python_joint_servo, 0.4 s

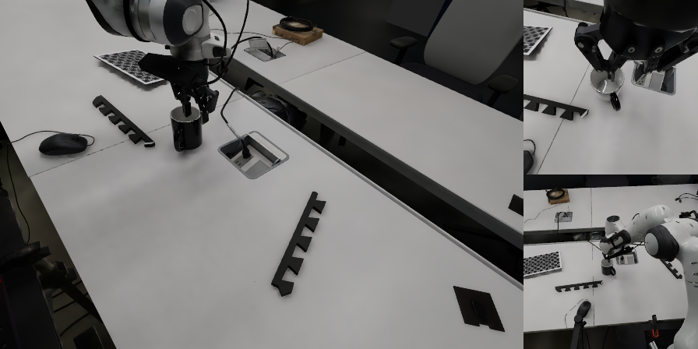R joints 14 47 10 -97 -13 142 13, 615 266 106, -1 -1 -100, 32 -95 0, 50. Camera 296 -299 552, 51 48 -71, 75 -65 10
arm.servo_j([0.250, 0.820, 0.176, -1.685, -0.219, 2.471, 0.229])
arm.gripper.move(0.050)

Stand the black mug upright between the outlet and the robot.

arm.servo_j([0.256, 0.868, 0.170, -1.649, -0.224, 2.487, 0.231])
